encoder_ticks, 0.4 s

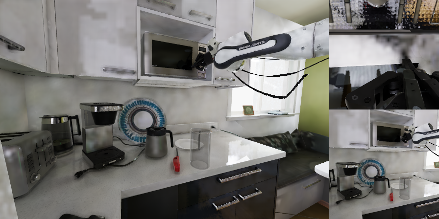R joints 8 9 6 -82 1 171 -93, 781 176 606, 96 22 -17, -16 -4 -99, 0. Camera 49 668 368, 93 -35 -9, -35 -94 1
2135,2148,2112,1121,2056,3999,993,0

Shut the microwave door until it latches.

2133,2189,2104,1175,2051,4004,999,0
